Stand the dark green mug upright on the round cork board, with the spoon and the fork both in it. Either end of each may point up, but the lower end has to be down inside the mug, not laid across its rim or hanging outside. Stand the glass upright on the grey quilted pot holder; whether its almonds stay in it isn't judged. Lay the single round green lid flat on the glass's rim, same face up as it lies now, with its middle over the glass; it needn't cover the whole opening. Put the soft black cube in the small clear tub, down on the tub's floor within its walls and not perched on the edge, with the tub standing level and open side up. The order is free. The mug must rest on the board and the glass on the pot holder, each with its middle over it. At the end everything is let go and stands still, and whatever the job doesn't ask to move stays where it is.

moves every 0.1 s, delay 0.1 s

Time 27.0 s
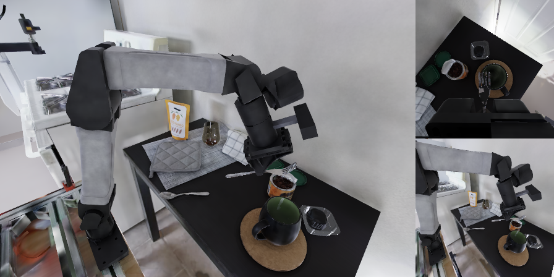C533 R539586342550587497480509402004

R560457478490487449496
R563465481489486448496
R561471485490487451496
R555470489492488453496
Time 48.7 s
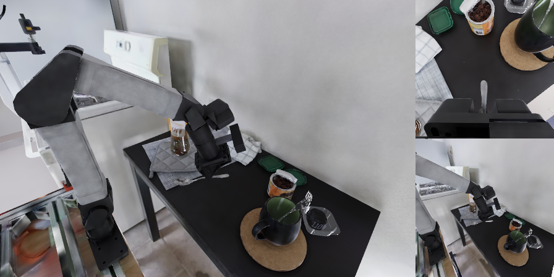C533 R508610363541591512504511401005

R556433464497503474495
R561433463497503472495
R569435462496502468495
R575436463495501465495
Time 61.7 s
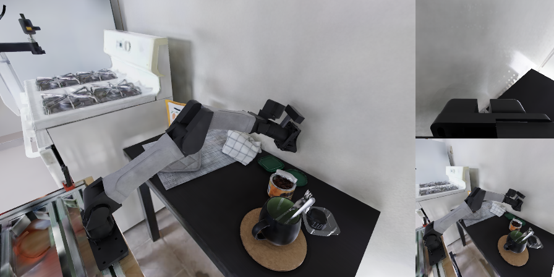C533 R592617407590543508507503400000

R499510500
R500507500
R500507500
R500508499
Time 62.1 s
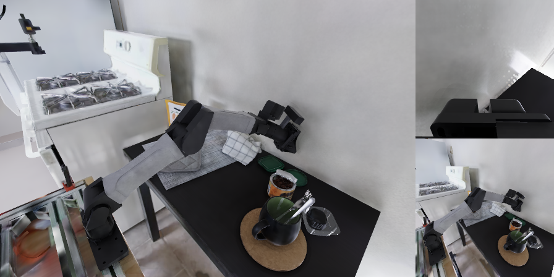C533 R592618407590543508507503400000

R499508500
R499508500
R499507500
R499507499
R499517495498499502514
R499526490497499504510
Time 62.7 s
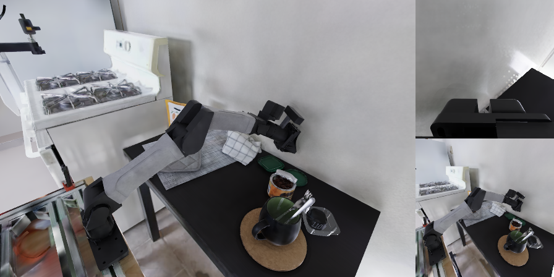C533 R592618407590543508507503400000

R499531489497498504518
R500531489498497504500
R501527490498497502505
R503523492499496501500
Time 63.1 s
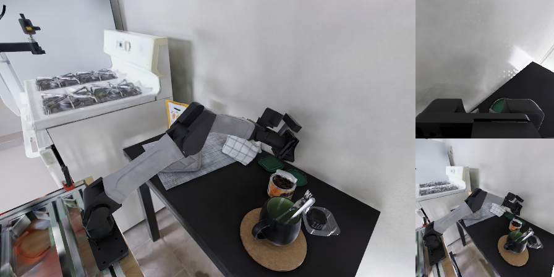C533 R590627404588546506507500400020

R503517497500496500500
R502513502501496500500
R502508504502496500500
R501504504502496500500
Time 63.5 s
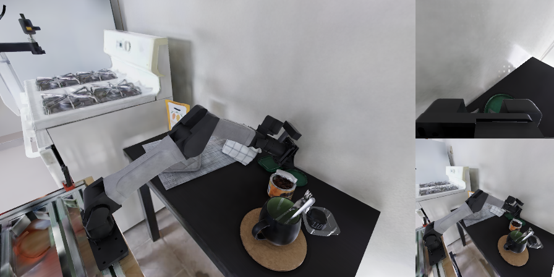C533 R590633402588547506507499400018

R501503504501496500500
R501503503501496501500
R501501503501496501500
R501502503501496501500
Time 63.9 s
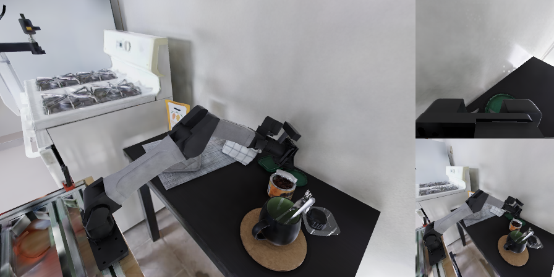C533 R590633402588547507508499400018

R501501502
hold
hold
hold
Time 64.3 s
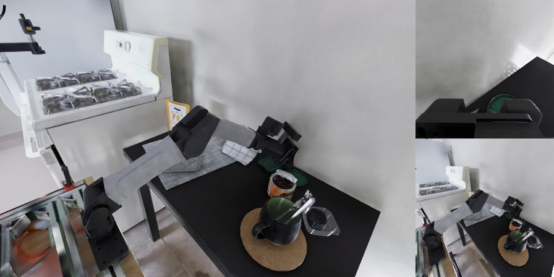C533 R590634403588547510511500401018

hold
hold
hold
R501498501
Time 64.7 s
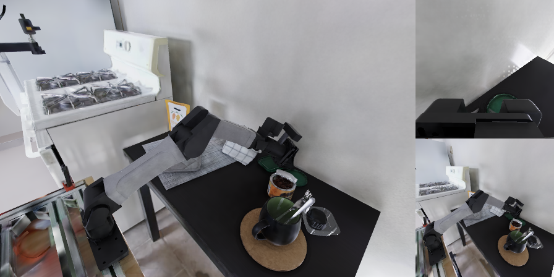C533 R590634403587548510511500401018

R501498500
R501500499
R502502498
R503505497
R503508497
R502509497
R501509498
R500509498
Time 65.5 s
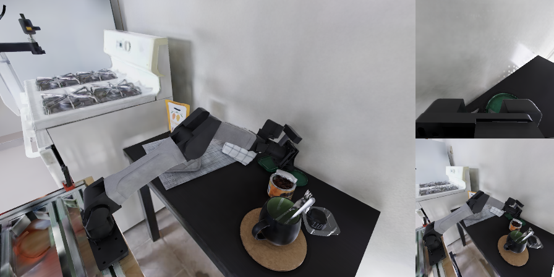C533 R591636402588547510511500401018

R498511498
R497511497
R496511497
R495511496
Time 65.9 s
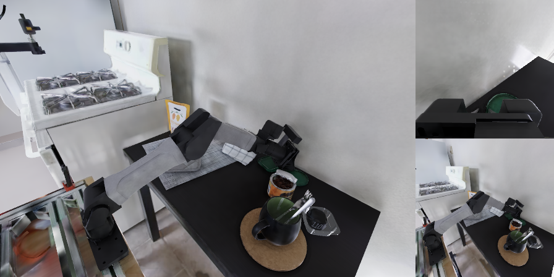C533 R592636403588545510511501401018

R495511496
R495511496499501502481
R495511496498501503481
R494512496498500503494
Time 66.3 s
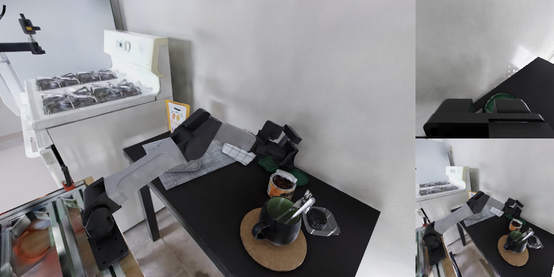C533 R592636403589544510511502401003

R494511496498500504500
R494511496498500504500
R494511496498500505500
R494511496498500505500
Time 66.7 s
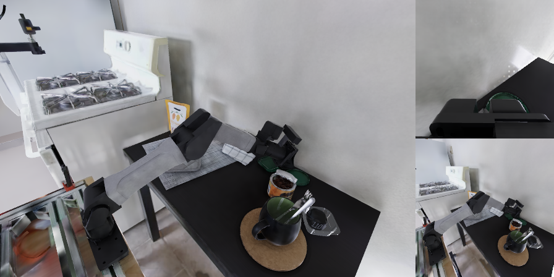C533 R592636403590543511511502401000

R494511496498500504500
R494511496498500504500
R494511496498500504500
R494510496498501504500
R494510496498501504500
R494510496498500504500
R494510497498500504500
R494510497498500504500
R495510497498500504500
R495510497498500504500
R495510497498500504500
R495508497498500503500
R496508498498500503500
R496508497498500503500
R496508498498500503500
R496508498498500503500
R496508498498500503500
R496508498498500503500
R496508498499500503500
R496508498498500503500
R496508498498500503500
R499499499
R502490501499500502500
R502488500
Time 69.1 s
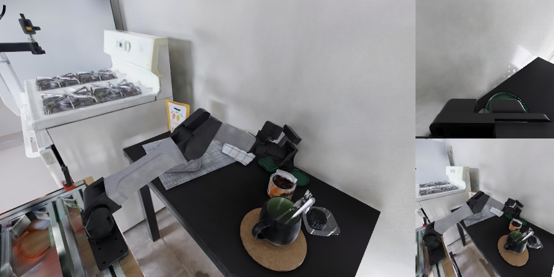C533 R592636403589544510511501401000

R502485500499500502500
R502487501
R503489501500500501500
R504489502
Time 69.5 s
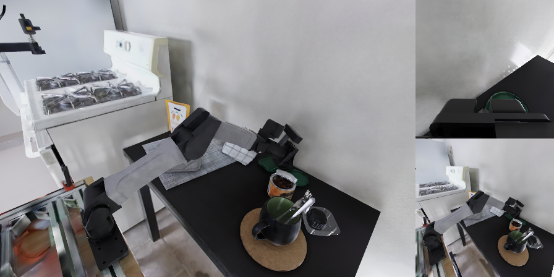C533 R591636402587548509511500401000

R505488502
R505488503
R506488503502500498500
R506488503502500498500
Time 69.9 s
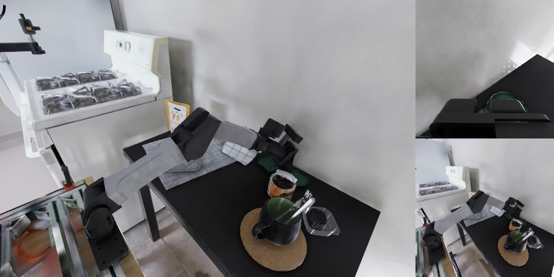C533 R590636401586550509511499401000

R506488503502500498500
R507488504503500497500
R508488504503500496500
R508488505503500495500
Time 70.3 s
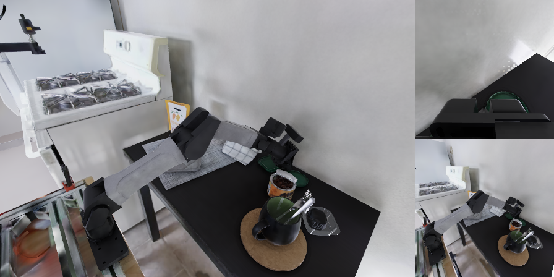C533 R590636401585552508511497401000

R508489505503500495500
R508489505503500495500
R508489505503500495500
R508489505503500495500
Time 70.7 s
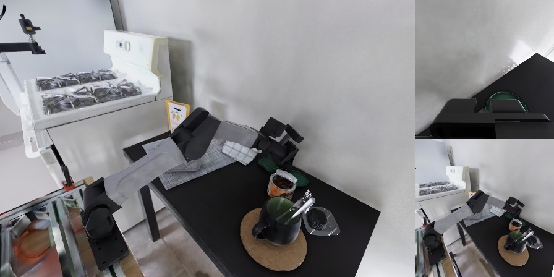C533 R590636401585553508511498401000

R507489505503500495500
R506489504503500495500
R506489504503500495500
R505490504502500496500
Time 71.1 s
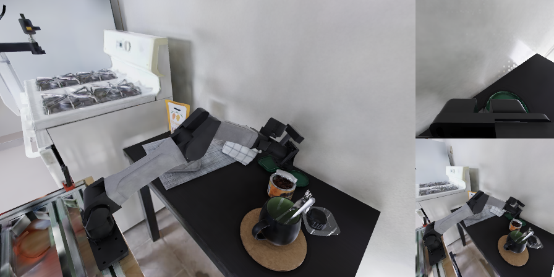C533 R590636401585552508511498401000

R504491503502500497500
R503493502
R502494502
R501495502
